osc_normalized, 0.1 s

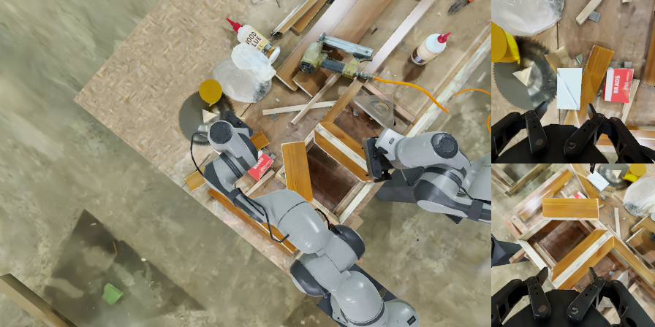R 330 -106 246, 19 20 -96, 73 -69 0, 88. L 753 151 93, 1 0 -100, -100 2 -1, 88. Camera 583 227 1494, 5 -5 -100, -77 -64 0

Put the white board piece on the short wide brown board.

[0.000, 0.000, 0.000, 0.000, 0.000, 0.000, -0.99, 0.002, -0.002, -0.050, 0.000, 0.000, 0.000, -1.00]
